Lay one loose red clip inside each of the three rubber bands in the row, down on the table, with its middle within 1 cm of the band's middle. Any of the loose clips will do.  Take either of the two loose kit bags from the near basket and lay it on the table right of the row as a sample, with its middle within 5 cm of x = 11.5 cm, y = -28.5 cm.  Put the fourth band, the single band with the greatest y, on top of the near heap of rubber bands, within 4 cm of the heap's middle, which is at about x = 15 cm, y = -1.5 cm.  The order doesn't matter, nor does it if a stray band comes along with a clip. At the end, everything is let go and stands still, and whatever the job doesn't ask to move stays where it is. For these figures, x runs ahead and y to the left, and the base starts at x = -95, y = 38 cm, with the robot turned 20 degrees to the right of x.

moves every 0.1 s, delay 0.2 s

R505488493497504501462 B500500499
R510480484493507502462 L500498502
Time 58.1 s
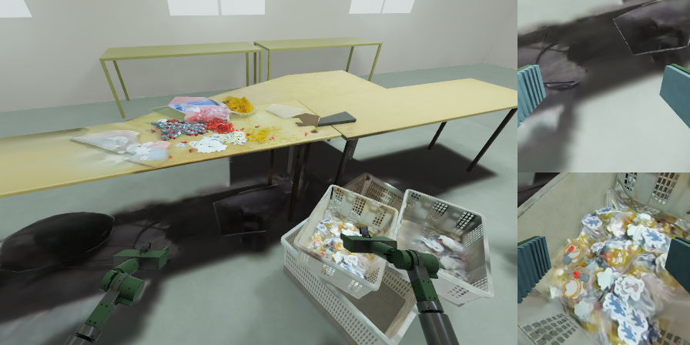C538 R594690389497568574600503501086e601655254 L396701380498565576600502500086e392656241 E500539

R516466476490511504479 L500498502
R520456470488515505495
R522454468487515505500
R522454468487515505500
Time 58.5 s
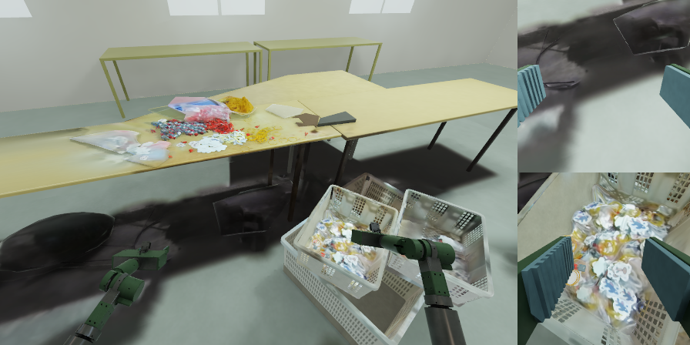C538 R601674380505577564598508482050e599654259 L396701380498565576600502500086e392656241 E500539

R525455465487516505500
R527458462487516505500
R529462459487516505500
R531465458487516505500
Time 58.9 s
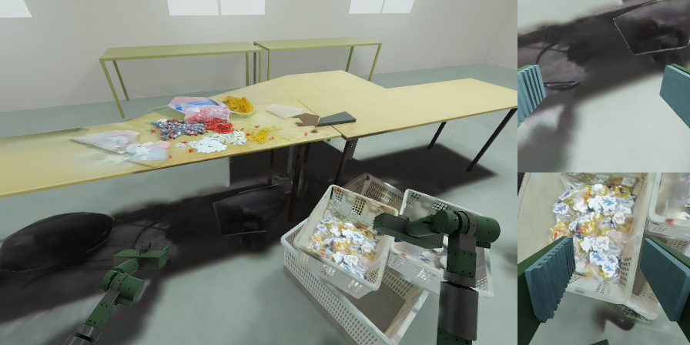C538 R611655364511589545590510457049e599649273 L396701379498566575600502500086e392656241 E500539

R532469456487515505500
R533471454488515505500
R533473455488516505500
R527476444484519509500e411436574
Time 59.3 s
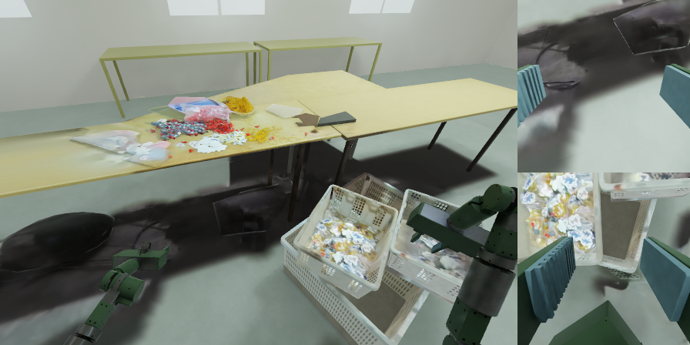C538 R628640347516595527577506436049e598639289 L397701380499566575600503500086e392656241 E500539

R519480451486515509500e452444556
R511485466490510507500e483460536
R505492489497504502500
R502498500
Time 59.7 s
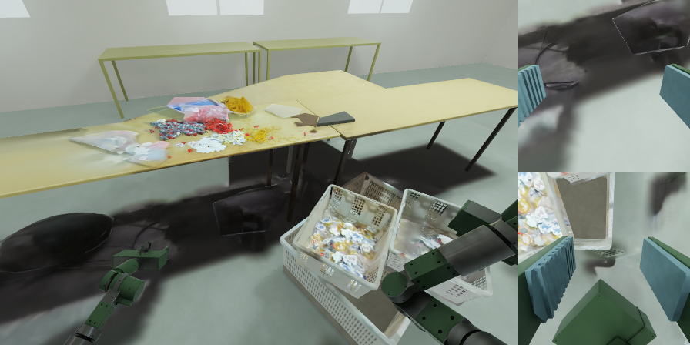C538 R635632331511599509563500423049e577625308 L396701379498566575600503500086e392656241 E500539

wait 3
B505501505
B510502511
B515503515
B518504518
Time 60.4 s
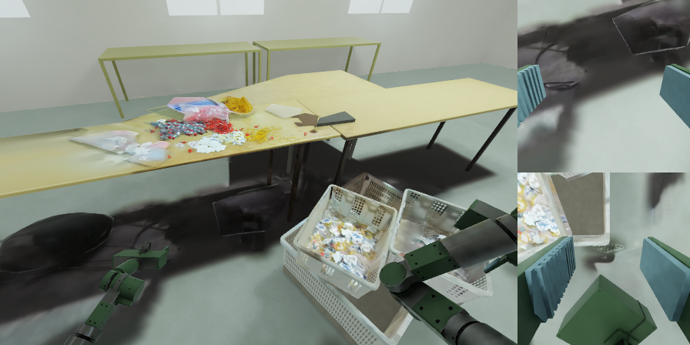C538 R636631330509599508562500422049e575621311 L396701379498566575600503500086e392656241 E500539

B518505519
B518505519
B518505520
B518504520
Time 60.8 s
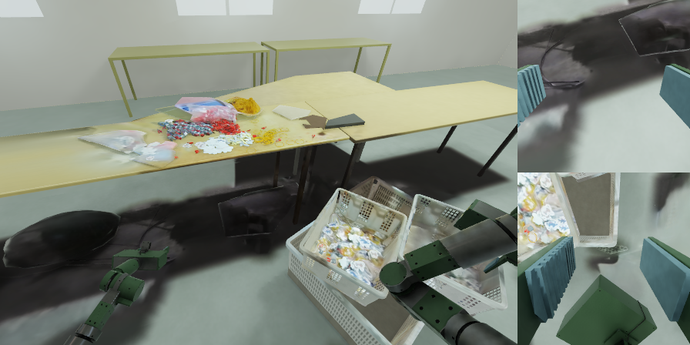C538 R638632329509599508562500422049e578621310 L399702378498566575600503500086e395657239 E500539

B519504520
B519504520
B519504519
B518504519
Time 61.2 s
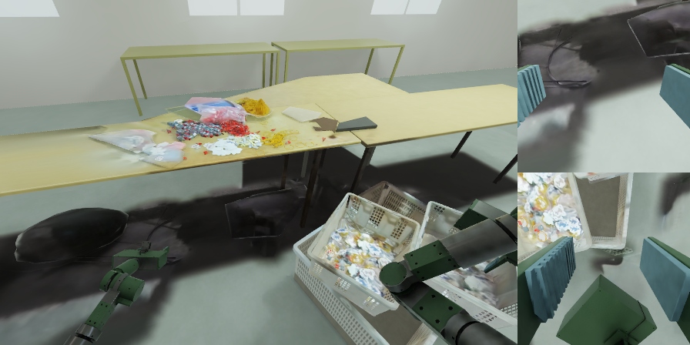C538 R635628335509599508562500422049e575618316 L396698384498566575600503500086e392653245 E500539

B518505519
B518505520
B518505520
B519504520
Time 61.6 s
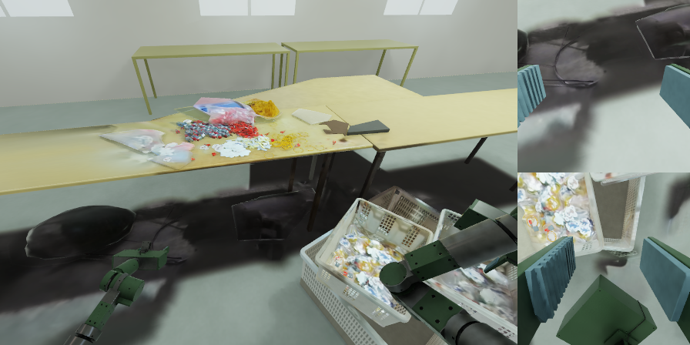C539 R635632325509599508562500422049e575621307 L396702375498566575600503500086e392656236 E500539

B519504519
B519504519
B519504519
B518504520
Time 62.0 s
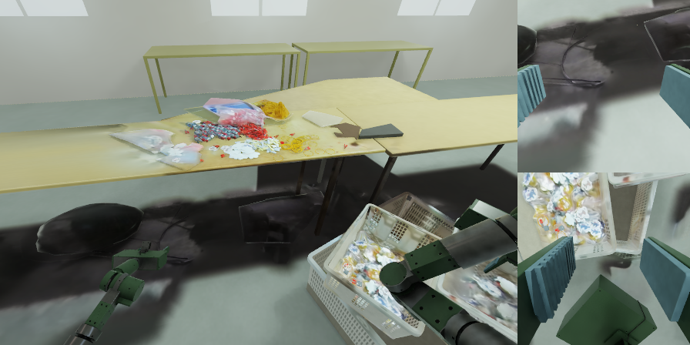C538 R639631329509599508562500421049e579621310 L400701380499566575600503499086e395656242 E500539

B518504520
B518504520
B519505520
B519505520
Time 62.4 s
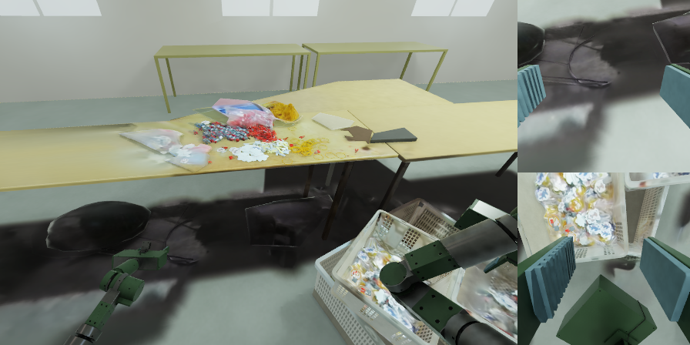C538 R638632330509599508562500421049e578622312 L399702382499566575600503499086e394657243 E500539

B519505519
B519504519
B518504519
B518504520
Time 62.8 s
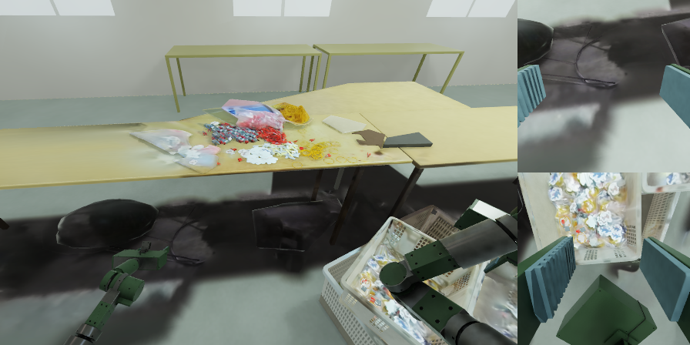C538 R639636328509599508563500422049e579626309 L399706376498566575600503501086e396661238 E500539

B518504520
B519504520
B519504520
B519504519
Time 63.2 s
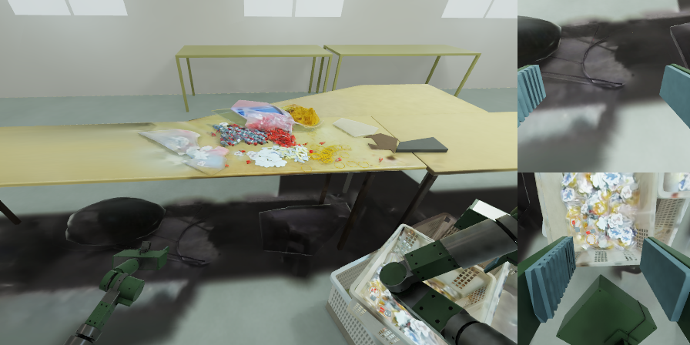C538 R637632328509599508562500422049e577622309 L398702378498566575600503500086e394657239 E500539

B519504519
B518504519
B518504519
B518504520
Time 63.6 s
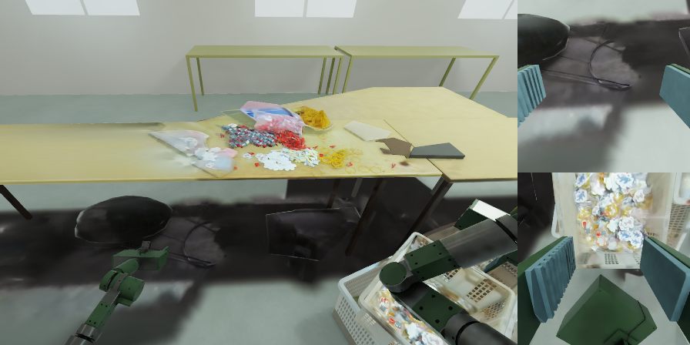C539 R636633328509599508562500422049e576623309 L397703378498566575600503500086e393658239 E500539

B519504520
B519505520
B519505520
B519505520
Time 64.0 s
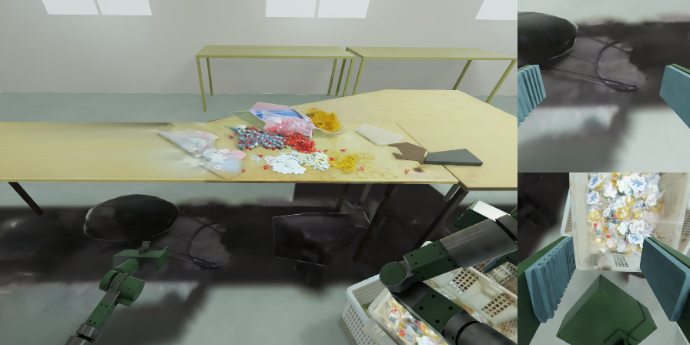C539 R640633330509599508562500422049e580622311 L401703380498566575600503500086e397658241 E500539

B519504519
B519504519
B519504519
B518504520
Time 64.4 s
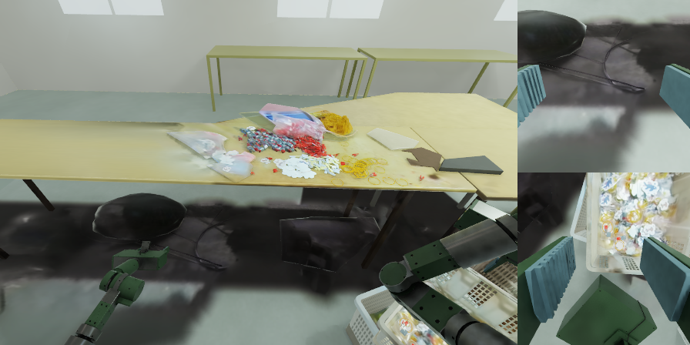C539 R638630330509599508562500422049e578619312 L399700380498566575600503500086e395655242 E500539

B518504520
B518504520
B519504520
B519504519
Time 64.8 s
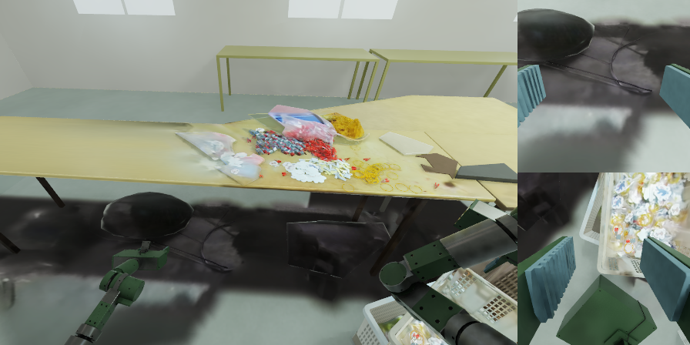C538 R639631328510599508561500421049e578621310 L400701381499566575600503499086e394656242 E500539

B519504519
B519504519
B519504520
B519504520
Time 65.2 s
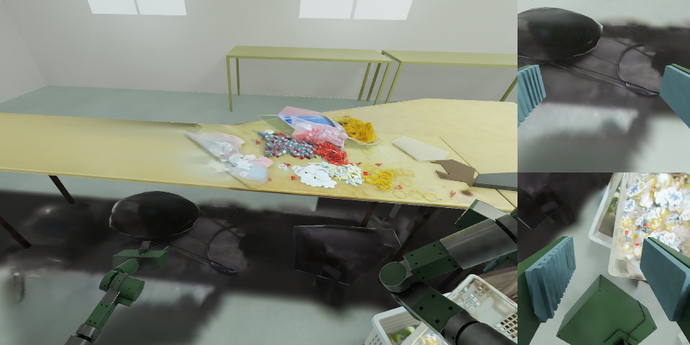C538 R636631329509599508562500422049e576621310 L397701379499566575600503500086e393656240 E500539

B519504520
B519504520
B519504520
B518504519
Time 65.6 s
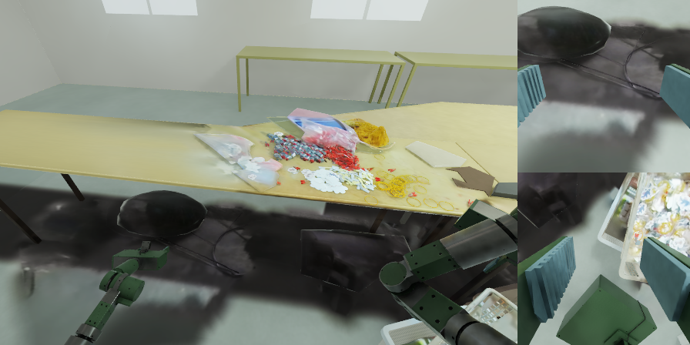C538 R636631336509599508563500423049e577621316 L396701382497566575600503501086e395656244 E500539

B518504519
B518504519
B519504520
B519504520
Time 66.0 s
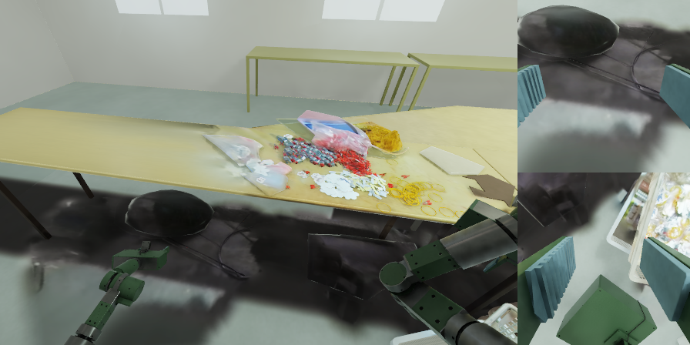C538 R636629331509599508562500422049e576618312 L396699381498566575600503500086e393654242 E500539

B519504520
B519504520
B519504520
B519504519
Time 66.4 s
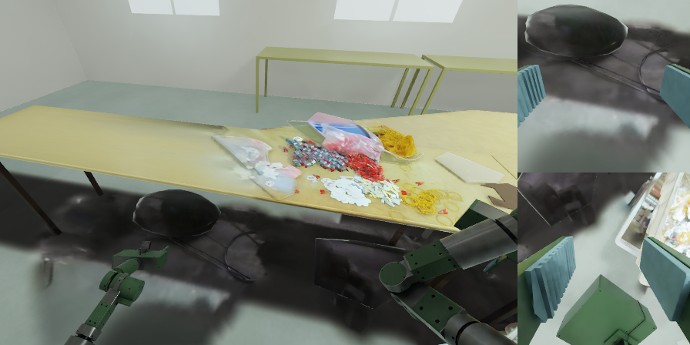C538 R637632328509599508562500422049e577622310 L398702378498566575600503500086e394657240 E500539

B519504519
B519504519
B518504520
B518504520
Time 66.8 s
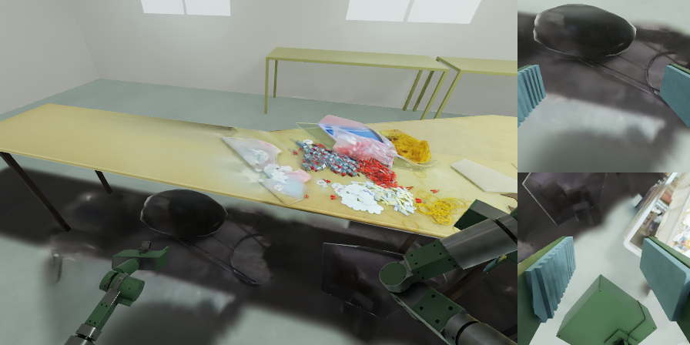C538 R636631328509599508562500422049e575621309 L396701377498566575600503500086e393656238 E500539

B518504520
B519503520
B519503519
B519503520
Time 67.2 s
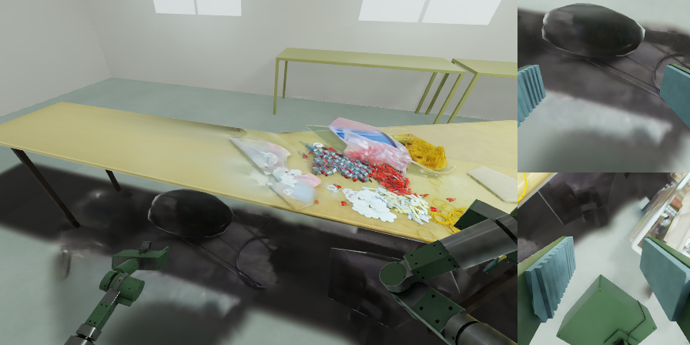C538 R637631329509599508562500421049e577621310 L397701379499566575600503500086e393656241 E500539

B519504520
B519504520
B519504520
B519504519
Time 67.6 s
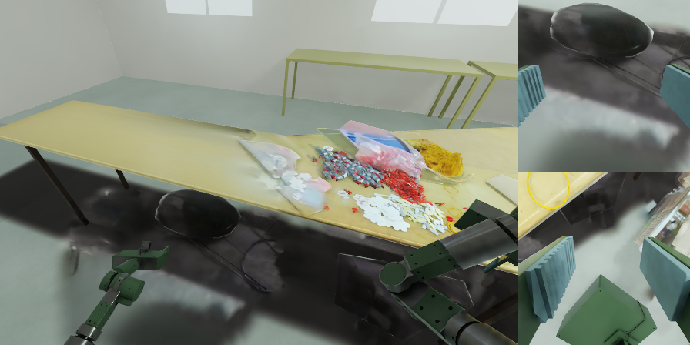C540 R635634326509599508561500421049e575624308 L396704378499566575600503499086e391659240 E500539

B514503514
B509502508
hold
hold
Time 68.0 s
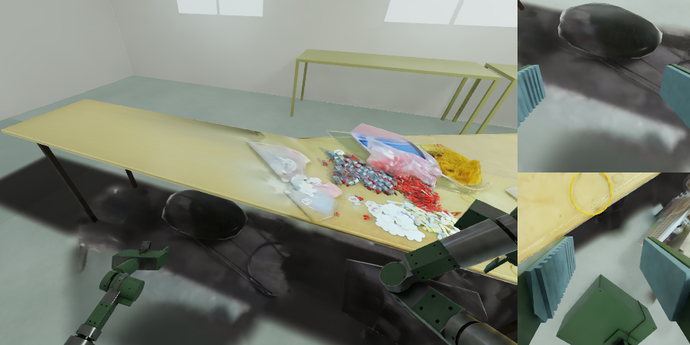C538 R635632327510599508561500421049e575622308 L396703379499566575600503499086e391657241 E500539

hold
hold
hold
E273514
E273514
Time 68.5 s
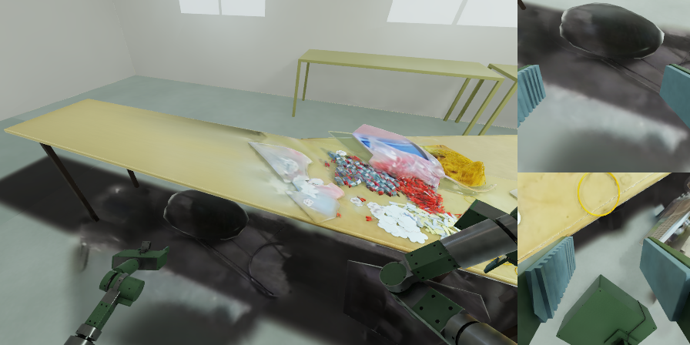C538 R636632326510599508561500421049e575622308 L397703379499566575600503499086e391657241 E495540

E319505
E389501
E461500
E494500
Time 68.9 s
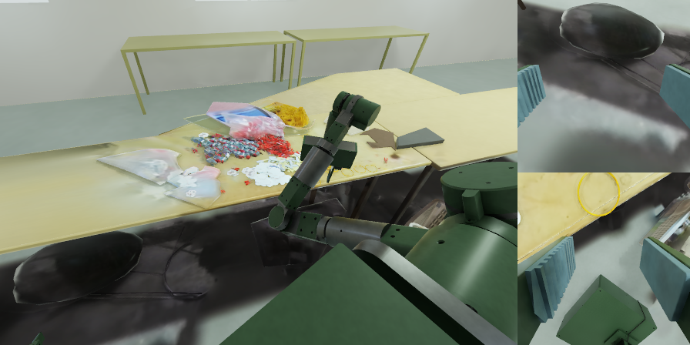C541 R552629392503599512597500474049e515619341 L331699288454566560580503560086e410654175 E461542

hold
hold
R496507508500500500468
R492513516500500500468
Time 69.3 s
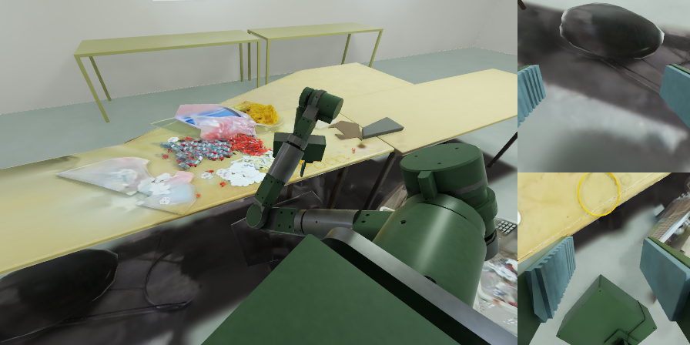C541 R530632396501599512599500487049e500621340 L324702264446566553572503570086e418657163 E455542

R490518522499500500485e483487492
R487522525e481484493
R487517520
R492512514
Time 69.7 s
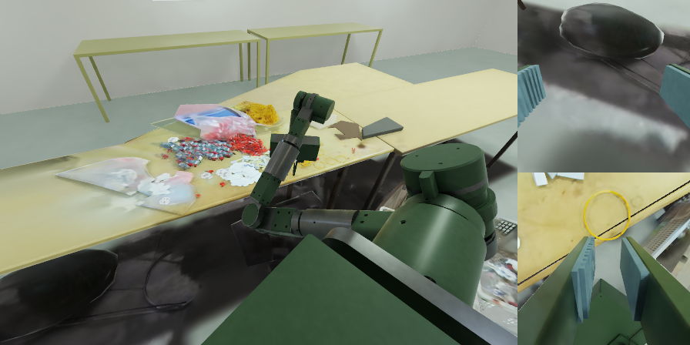C541 R528638404502599512599500487019e497620339 L324702264446566553572503570086e418657163 E455542

R497506507
Re496497499
Re496497498
hold
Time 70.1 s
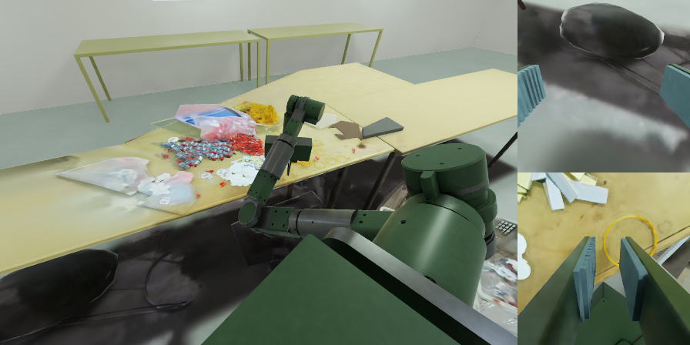C541 R525643409502599511599500487018e495618339 L324702264446566553572503570086e418657163 E455542

hold
hold
R500507505
R499515510501500500500
R499515507
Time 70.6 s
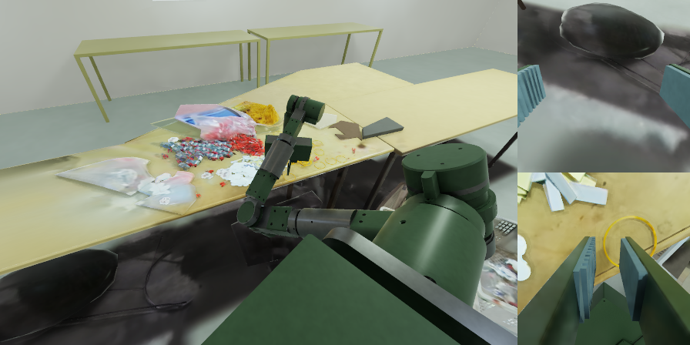C541 R524644410501599512599500488018e495618338 L324702264446566553572503570086e418657163 E455542

R500512501
R500506500500500500494
R500502500500500500494
R500500500500500500492
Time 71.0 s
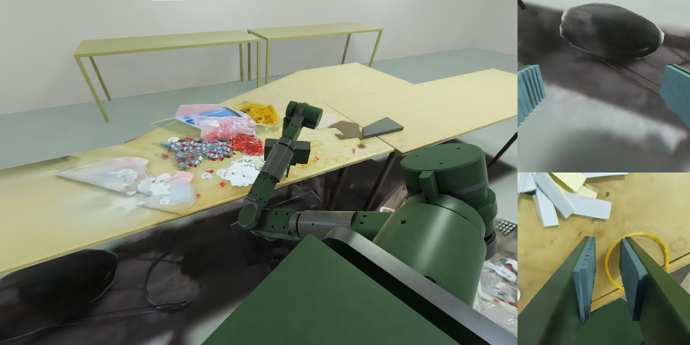C541 R524648412502599513599500488016e496619337 L324702264446566553572503570086e418657163 E455542

R500500500500500500493
R500501500500500500495
hold
hold
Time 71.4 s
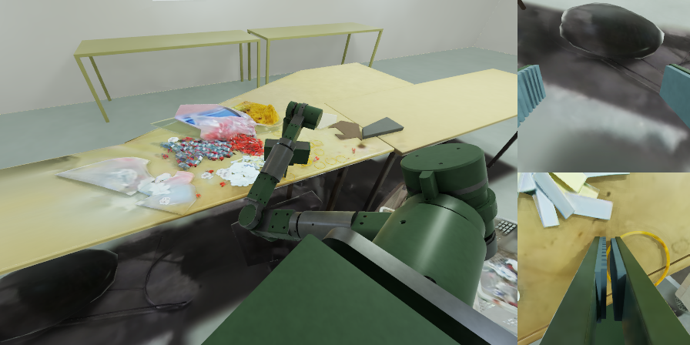C541 R524648412501599513599500488001e496619337 L324702264446566553572503570086e418657163 E455542

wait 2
R500487500500500500504
R500474500
R505463513500503500500
R511457525500505500500
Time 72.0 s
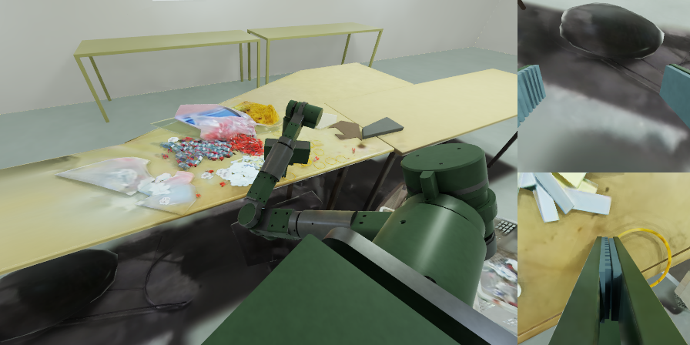C541 R524644411501599512599500488001e496616341 L324702264446566553572503570086e418657163 E455542

R517472540501508501500
R522490550501512501500
R521503545500512500500
R517511538500511500500e525499526
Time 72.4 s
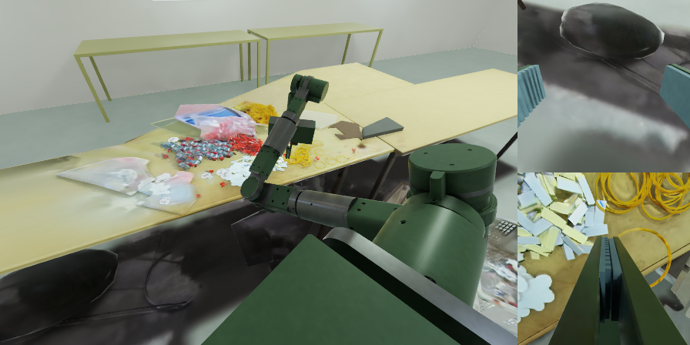C541 R531633427502599512597501475001e499608355 L324702264446566553572503570086e418657162 E455542

R512518524500506500500e524512514
R508523513
R503522506
R501519501
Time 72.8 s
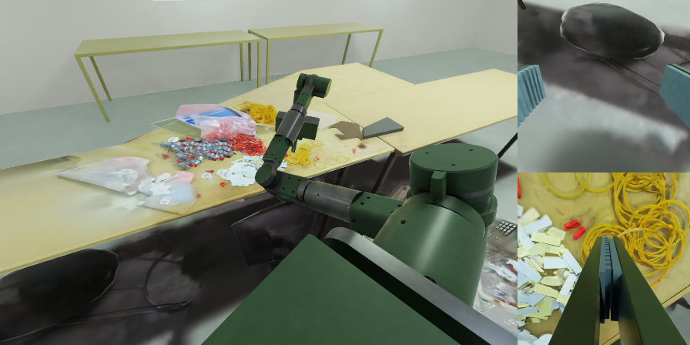C541 R536638438504599512594500466001e506607363 L324702264446566553572503570086e418657163 E455542

R500511500e509513497
R500503500e508509500
hold
hold
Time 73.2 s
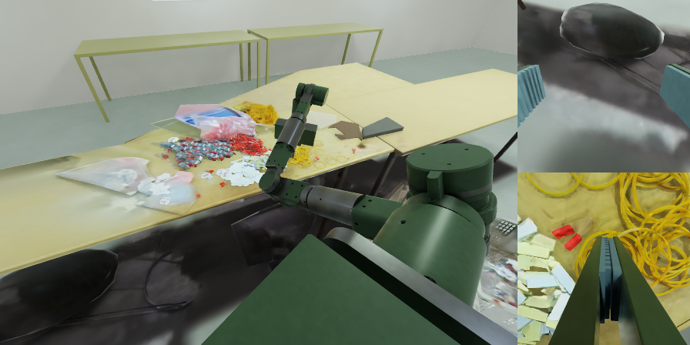C541 R536645439503599511594501466001e509611361 L324702264446566553572503570086e418657163 E455542

hold
R500500500500500500519
R500500500500500500519
R500500500500500500507
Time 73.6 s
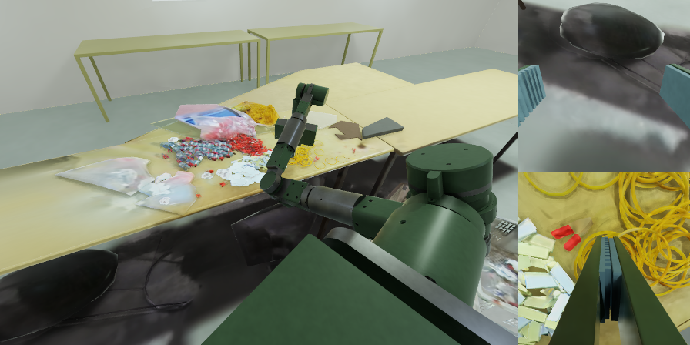C541 R536645439503599511594501466007e509612362 L324702264446566553572503570086e418657163 E455542

hold
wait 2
R500489500
R501477500
R520480497498505501520
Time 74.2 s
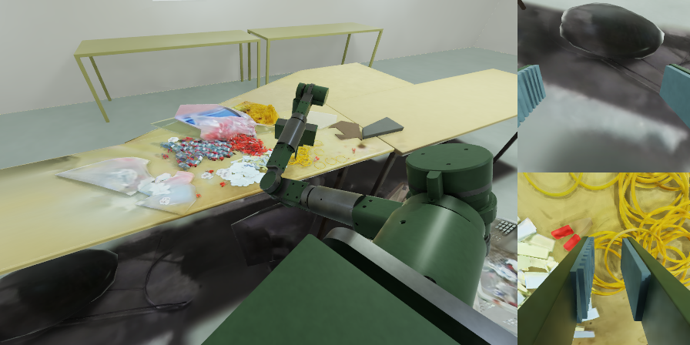C541 R536643439504599511594500466020e510611363 L324702264446566553572503570086e418657162 E455542

R539488493495510503520e525497521
R546499492494512503506e531502520
R549507492494512502500
R535507494495509502500
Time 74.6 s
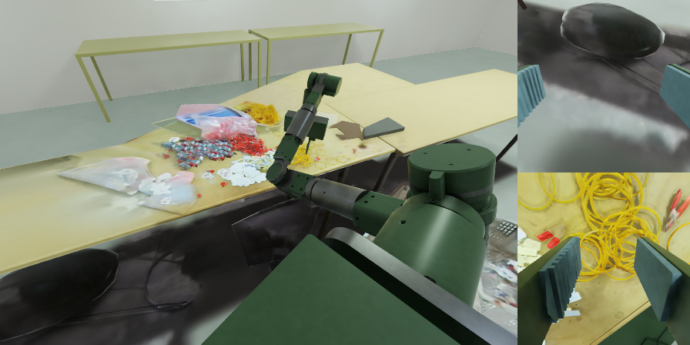C541 R549637437502600506590501456040e516609369 L324702264446566553572503570086e418657163 E455542

R522505496497506501500
R511503498
R503501500
hold
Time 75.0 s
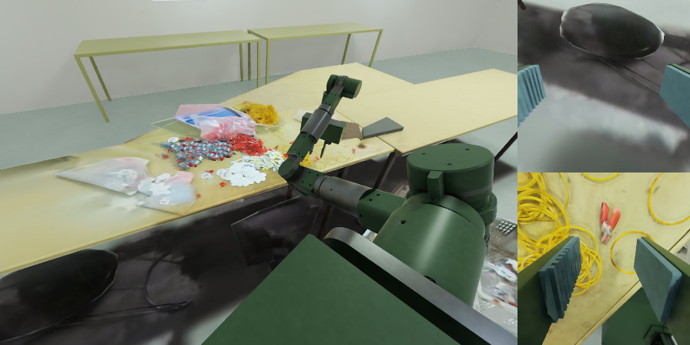C541 R560640434500600500585500447040e523609373 L324702265446566553572503570086e418657163 E455542

hold
R502505506500508500488
R505510511500517501488
R504514508500513501500
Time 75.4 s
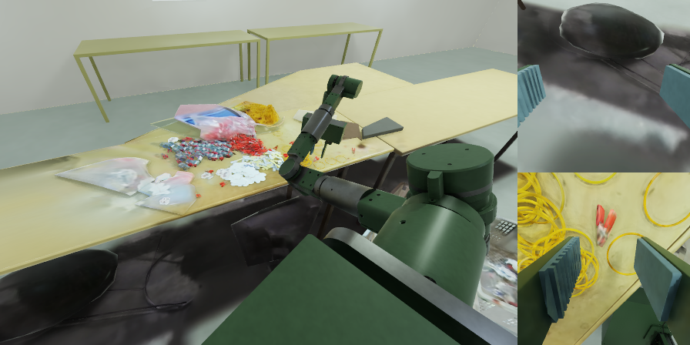C541 R561641435500600500582500442032e524609373 L324702264446566553572503570086e418657162 E455542

R502516505500506500500
R501513502
R500509500e506510497
R500505500500500500471e506508498
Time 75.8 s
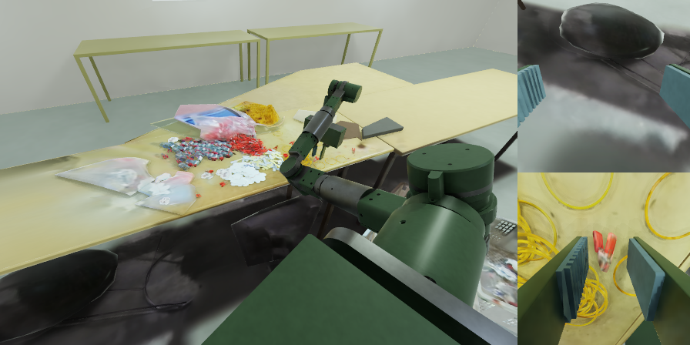C541 R562646438500600500573501432029e524609373 L324702264446566553572503570086e418657162 E455542

R501502500500500500471
R500500500500500500484
R500500500500500500484
R500500500500500500485
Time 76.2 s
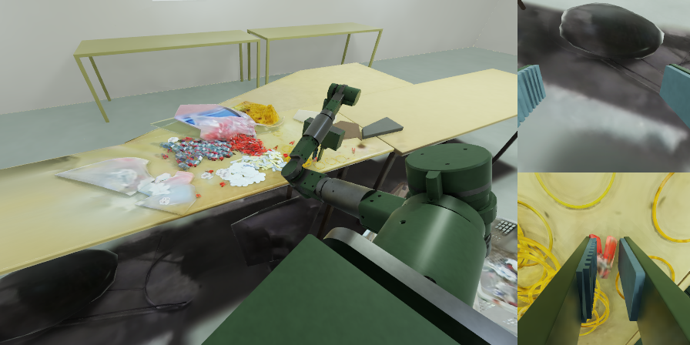C541 R562648438499600500573501432016e526611373 L324702264446566553572503570086e418657162 E455542

R499488498500496500490
R500475497500493500490
R500482478500489500490
R499493459500486500490
R498507470500492500490
R499517487
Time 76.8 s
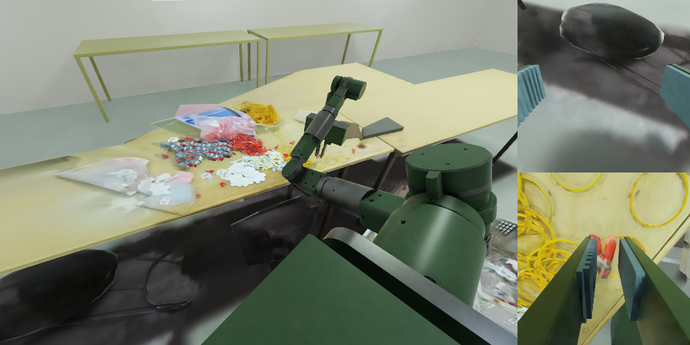C541 R562641429499600500583501445016e525612372 L324702264446566553572503570086e418657163 E455542

R500511495e491502493
R500503499e492496498
hold
hold
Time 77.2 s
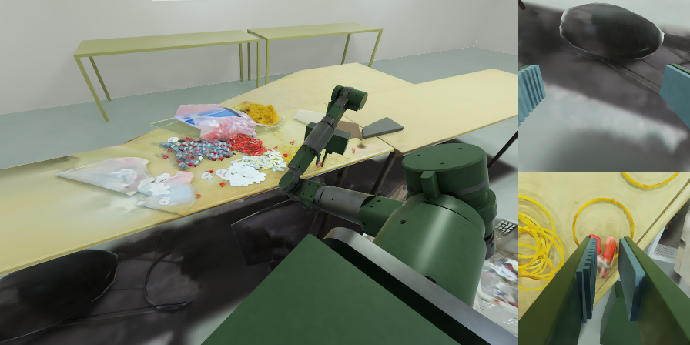C541 R562645425499600500584500446016e524617367 L324702264446566553572503570086e418657162 E455542

hold
R502501506
R505503513
R503506510
R502508505
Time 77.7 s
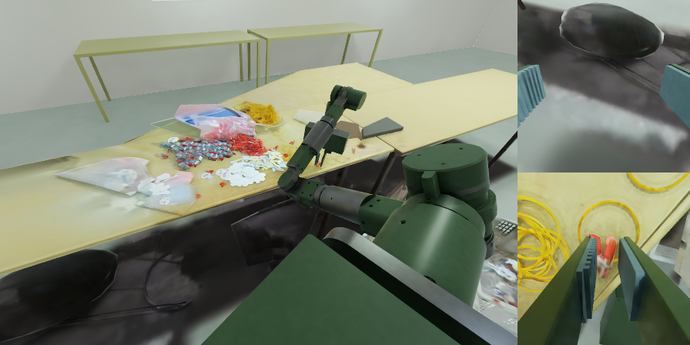C541 R562646428500600500585500447016e523616368 L324702264446566553571503570086e418657162 E455542

R501505502500499500514e495497500
R500502500500499500511e495496500
hold
hold
